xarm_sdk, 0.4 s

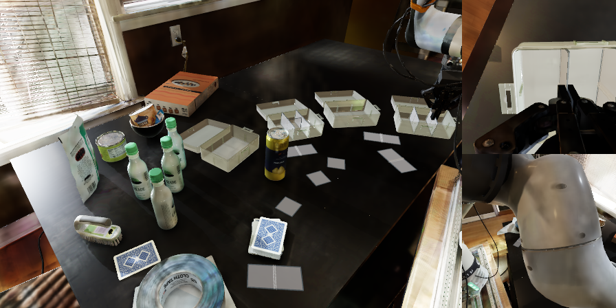R 165 -562 55, 1 -2 -100, 95 30 0, 5. Camera 195 495 546, 49 -63 -60, -80 -60 -3
arm.set_servo_cartesian([165.3, -562.0, 55.2, 179.8, 1.5, 107.4])
arm.set_gripper_position(45)

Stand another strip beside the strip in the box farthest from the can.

arm.set_servo_cartesian([164.5, -561.2, 53.8, 179.3, 1.3, 107.4])
arm.set_gripper_position(268)
